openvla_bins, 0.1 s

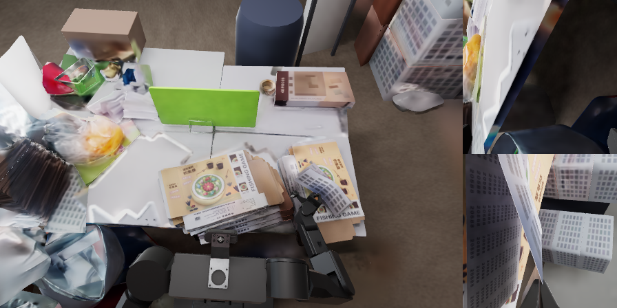R 430 205 1355, 63 -45 64, 21 -69 -69, 1. L -395 501 1279, -13 -56 82, 39 72 56, 98. Camera 1410, 1 -51 -86

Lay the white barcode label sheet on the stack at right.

131 131 132 126 127 130 0 128 128 128 128 128 128 254
